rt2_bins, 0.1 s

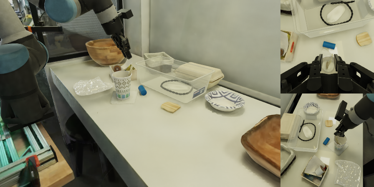R 408 -71 204, 39 -11 -91, -24 -97 1, 26. Camera -58 -685 406, 59 67 -46, 74 -67 -2

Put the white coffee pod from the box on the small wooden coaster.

0 135 144 126 129 137 148 66
